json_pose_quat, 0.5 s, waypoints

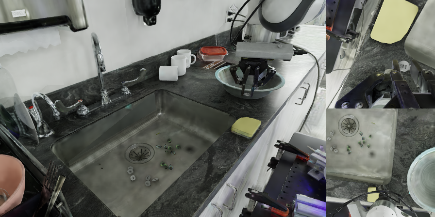R 327 -66 252, 1 -1 -100, 95 30 1, 21. Camera 193 590 572, 50 -69 -52, -82 -57 -3
{"arm": {"position": [0.327, -0.066, 0.252], "rotation": [0.006, 0.590, 0.808, 0.000], "gripper": 0.021}}

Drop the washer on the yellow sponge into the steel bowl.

{"arm": {"position": [0.362, -0.197, 0.264], "rotation": [0.000, 0.624, 0.781, -0.003], "gripper": 0.000}}
